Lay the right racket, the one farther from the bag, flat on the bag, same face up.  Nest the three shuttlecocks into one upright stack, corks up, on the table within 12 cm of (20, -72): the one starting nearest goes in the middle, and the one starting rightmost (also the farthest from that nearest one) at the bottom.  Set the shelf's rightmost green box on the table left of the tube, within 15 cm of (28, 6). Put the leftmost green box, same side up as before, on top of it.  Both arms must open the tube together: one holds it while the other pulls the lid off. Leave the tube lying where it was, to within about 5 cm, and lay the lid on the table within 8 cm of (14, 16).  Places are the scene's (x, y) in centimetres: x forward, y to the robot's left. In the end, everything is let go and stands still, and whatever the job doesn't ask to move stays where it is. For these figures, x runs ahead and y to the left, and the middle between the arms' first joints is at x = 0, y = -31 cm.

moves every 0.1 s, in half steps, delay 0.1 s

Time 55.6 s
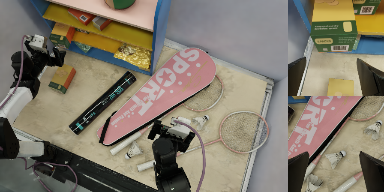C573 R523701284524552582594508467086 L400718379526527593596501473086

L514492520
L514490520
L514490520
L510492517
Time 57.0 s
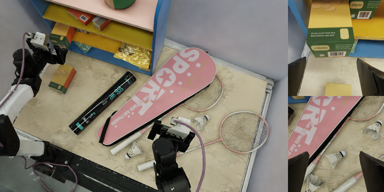C573 R523701284524552582594508467086 L402717381527526593596499472086

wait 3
L503500511
L507500522498500501500
L510500533
L509502537
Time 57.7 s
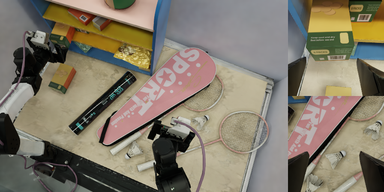C573 R523701284524552582594508467086 L403716384527525593596499472086

L505508522493500502500
L502512517491498502500
L503512513491498502500
L504512516491500502500
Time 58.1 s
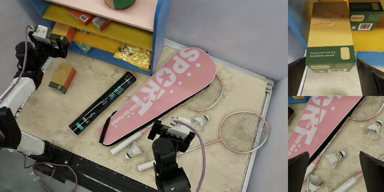C573 R523701284524552582594508467086 L404715389527525593596500472086

L504516509491500502500
L500518508491500502500
L502518507491500502500
L503516511491500502500
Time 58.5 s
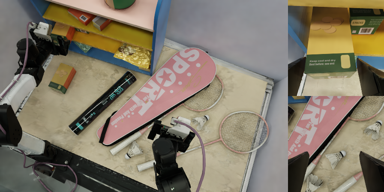C573 R523701284524552582594508467086 L404715391527526593596500472086

L505516512491500502500
L502514507491500502500
L500516500493500502500
L497516495494500500500
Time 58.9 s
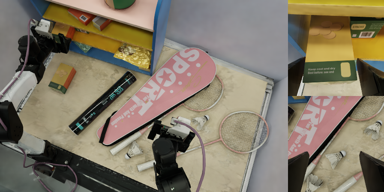C573 R523701284524552582594508467086 L405715394527527592596500472086

L497516495494500500500
L497516495494500500500
L497516495494498500500
L497514495494498500460
L497512495496500501460
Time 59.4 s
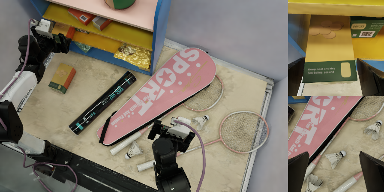C573 R523701284524552582594508467086 L405716393527528592596500472075

L499510496496500501460
L499508498496500501460
L499508498496500501460
L499508498496500501460
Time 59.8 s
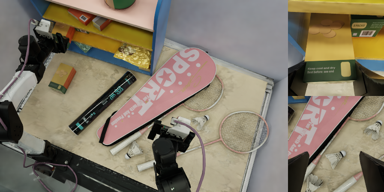C573 R523701284524552582594508467086 L405716393527528592596500472065

L499508498
L499508498
L499508498
L499508498
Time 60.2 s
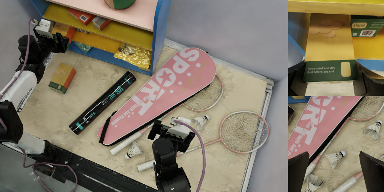C573 R523701284524552582594508467086 L405716393527529592596500472065

L499508498
L499508498
L499508498
L499508498
L499508498
L499508498
L500506498
L500506498
L500506498
L496494484
L494480474
L487478443
L483478418
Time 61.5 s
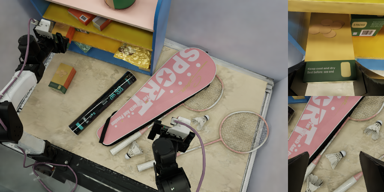C573 R523701284524552582594508467086 L405716392527531591596500472065

L484478422
L483474421506502500490
L484472424509502498490
L485468426511504497490
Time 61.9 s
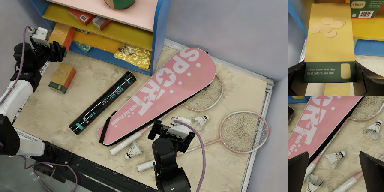C573 R523701284524552582594508467086 L402717379525535590597499474064

L485472420513506497490
L486474422515508498490
L490472432519510499490
L491462444527514499490
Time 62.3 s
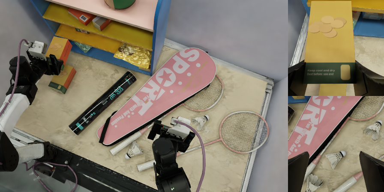C573 R523701284524552582594508467086 L398725363524544587597495475066

L492458457535518499490
L492470457537522499490
L500458477539520501490
L503454488541522502490
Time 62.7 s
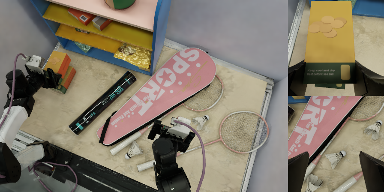C573 R523701284524552582594508467086 L394734352528546584596491473066

L505448497545522503490
L501452496545520503490
L501458502544518505490
L506460508540516506490
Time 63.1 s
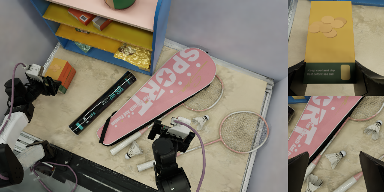C573 R523701284524552582594508467086 L393737348532542585594491468066

L507466512536516505490
L507466512532512504490
L507472514528510503490
L507478514526510504490
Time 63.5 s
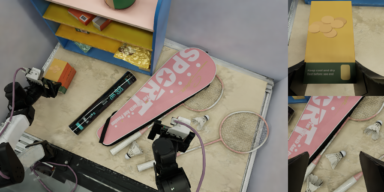C573 R523701284524552582594508467086 L394737348535537586593494465066

L507482514524508504490
L506488510520508503490
L504494507518506502490
L505496505516506502490
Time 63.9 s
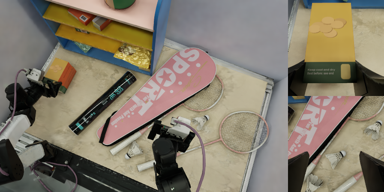C573 R523701284524552582594508467086 L394738349536534587593496463066

L503496503514504501490
L502496500510504502490
L502496500508502502490
L502496500508502502490
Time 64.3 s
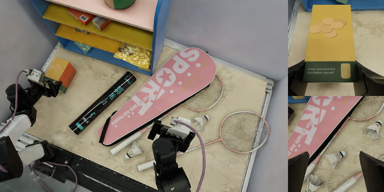C573 R523701284524552582594508467086 L394738349537532587593497462066

L502496499508502502521
L502496500508502502521
L502496500506502501520
L499484506510502502500
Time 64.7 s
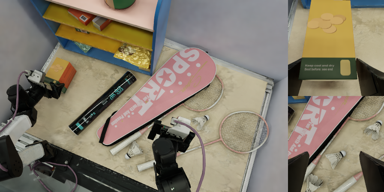C573 R523701284524552582594508467086 L395741348537534586592495462085

L498472510514502503500
L500474510512502503500
L500480506510502500500
L501484504506502500500
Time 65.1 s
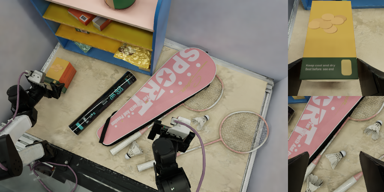C573 R523701284524552582594508467086 L394739349537531588592498462085

L501488502
L500494498
hold
hold
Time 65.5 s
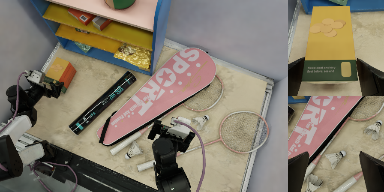C573 R523701284524552582594508467086 L394737349538529588592500461085

hold
L500504500
L500504500
L500504500
L500504500
L500504500
L500504500
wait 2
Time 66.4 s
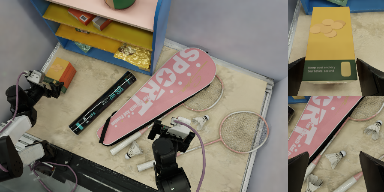C573 R523701284524552582594508467086 L394737349538529588592499461085

hold
hold
R479510509497502503500 L500476500
R458522518496506509500 L499450498
R435534527493508513500 L500420498498500500500
